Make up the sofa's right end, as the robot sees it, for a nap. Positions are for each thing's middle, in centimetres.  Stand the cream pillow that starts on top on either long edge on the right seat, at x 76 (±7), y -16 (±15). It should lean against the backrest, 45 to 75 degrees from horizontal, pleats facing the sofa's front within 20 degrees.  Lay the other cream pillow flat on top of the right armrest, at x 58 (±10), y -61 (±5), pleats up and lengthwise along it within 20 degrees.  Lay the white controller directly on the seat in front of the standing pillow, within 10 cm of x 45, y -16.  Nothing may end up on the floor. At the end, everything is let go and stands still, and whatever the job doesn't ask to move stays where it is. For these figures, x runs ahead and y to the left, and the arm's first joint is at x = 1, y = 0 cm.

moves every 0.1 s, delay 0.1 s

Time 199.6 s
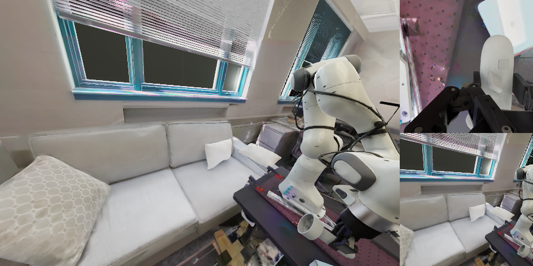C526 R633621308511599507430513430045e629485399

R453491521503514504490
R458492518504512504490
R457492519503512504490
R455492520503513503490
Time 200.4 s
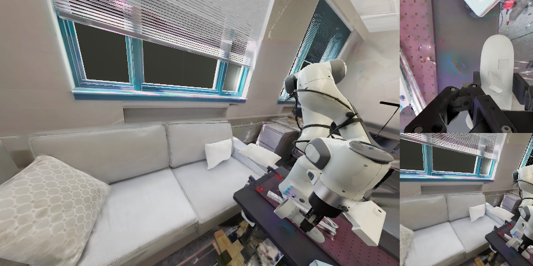C526 R614617317512599504416513448045e631488413

R450493525504514503490e503504511
R456494522504512503490
R457494525504513503490
R457494528504513503490
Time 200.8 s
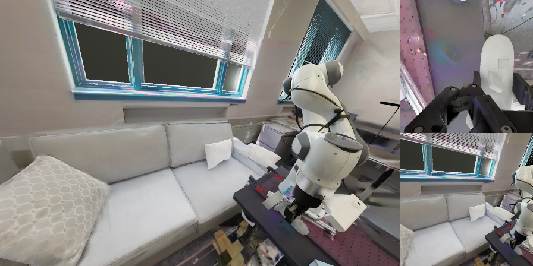C526 R602615323513599502409513459045e633490417

R454494532505515502490
R460495528505512502490
R461495531505513502490
R462496534505513502490
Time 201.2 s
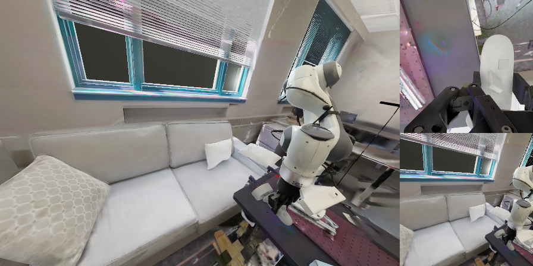C526 R592614330513599501405513471045e635491420

R460496539505514502490
R465497535505512502490
R468498538505512502490
R470498541505513502490
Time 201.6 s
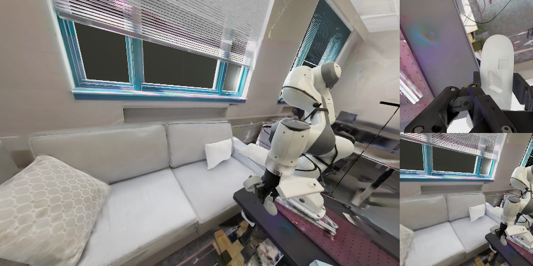C526 R583613338513599499402513484045e638491423

R469499546505514501490
R473498540505512501490
R475499543505512501490
R478500546505512501490
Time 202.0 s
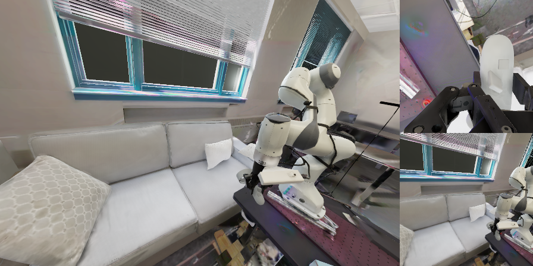C526 R576614348513599497401513496045e642492426

R478501551505513501490
R481501544505511501490
R483501546505511500490
R484501548505511500490
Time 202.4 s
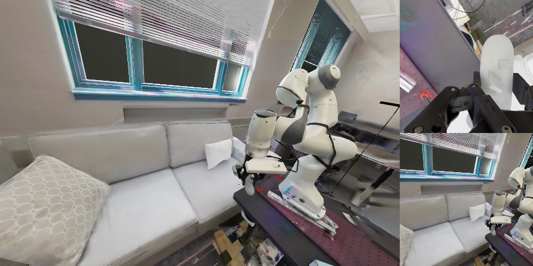C526 R572614359512599496401513507045e647493428

R484502553505512500490
R486501546505510500490e510497498
R487501547505510500490e510497497
R486502549505509500490
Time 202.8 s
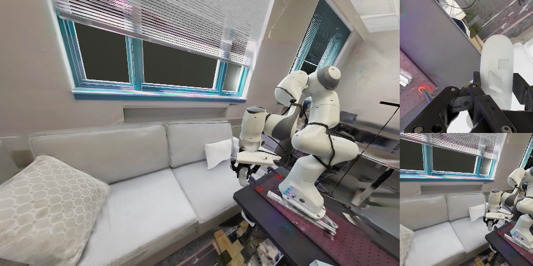C526 R569615371512599494403513519045e651494430

R485503554505510500490
R486503548505508500490
R486503550505508499490
R486503551505509499490
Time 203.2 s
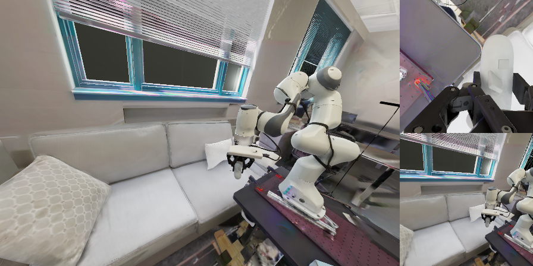C526 R566616382512599493405513529045e655495431

R485504556506510499490
R487503550506508499490
R490505552506508499490
R492506554506509499490e498490487
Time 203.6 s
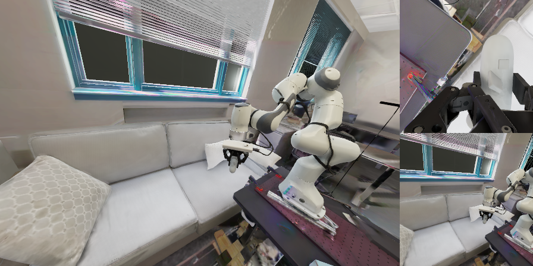C526 R564617393511599491409514539045e657496433

R493508559507510499490e497489486
R494506552507508499490
R497508553507508500490
R499510554507509499490
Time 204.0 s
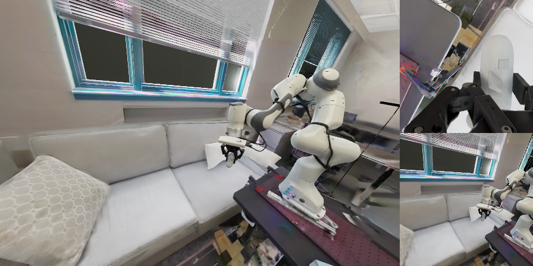C526 R563619405511599489414515548045e659496433

R502513558507510499490
R501511551507508499490
R505512551508508499490
R509513552508508499490e495487484
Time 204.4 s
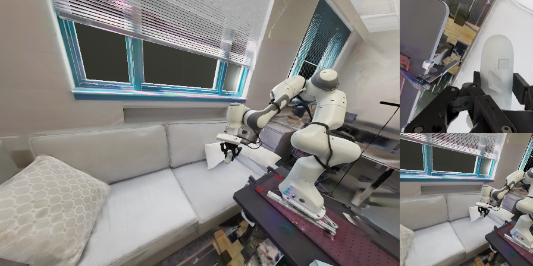C526 R565623416510599487419516557045e660497434

R513515556508510499490
R512512550508508499490
R515514549508507499490
R518515548508507498490
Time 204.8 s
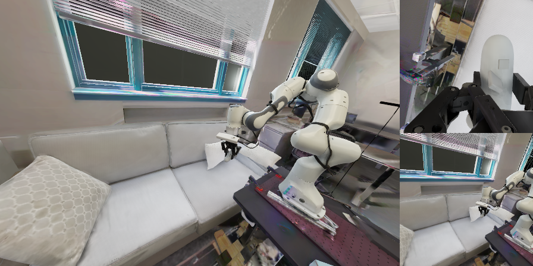C526 R568628426509599486426516565045e662497434

R522518550508508498490
R519514544507507498490
R522514544507507498490e493489487
R524515544507507498490e493489487
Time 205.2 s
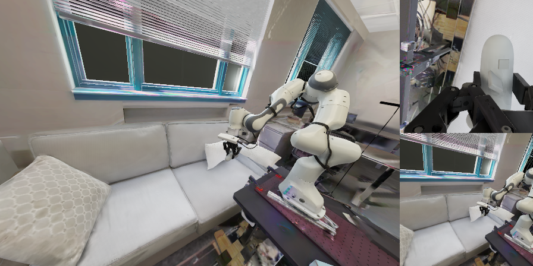C526 R574633435508599485432516571045e664498435

R527517547508508498490
R524513542508506497490
R526514542508506497490
R527514543507506497490
